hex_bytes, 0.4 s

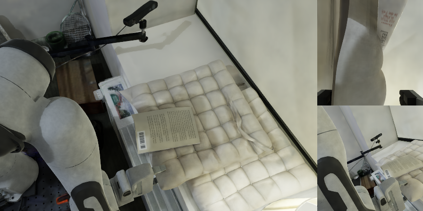R 9 843 257, 92 4 39, 4 -100 2, 76. Camera 938, 0 85 52, 100 0 0

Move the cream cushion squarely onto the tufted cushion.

7FF7FD86A800800800000
